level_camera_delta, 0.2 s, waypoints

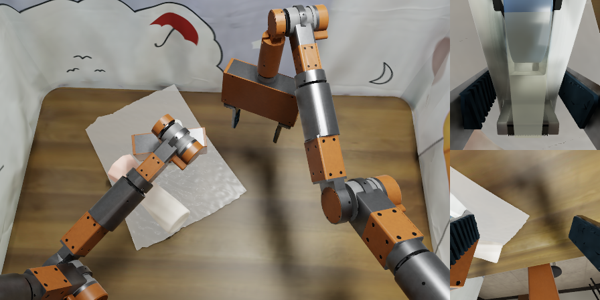R 68 870 444, -6 98 -17, 92 -1 -38, 88. L -124 1010 443, -4 97 23, 99 1 13, 53. Camera 1055, 0 91 41, 100 0 0

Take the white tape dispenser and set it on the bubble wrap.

R498498501500500500499 L500503499500499500459
